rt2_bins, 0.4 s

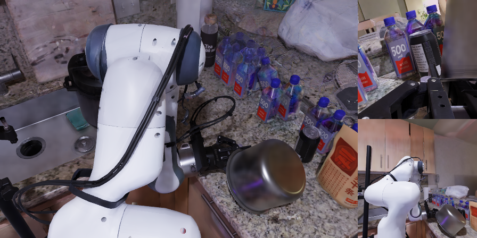R 506 51 94, 81 -58 7, -55 -79 -28, 11. Camera -124 -239 921, 51 47 -72, 68 -73 0

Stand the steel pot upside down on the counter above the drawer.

0 128 128 128 129 128 128 254
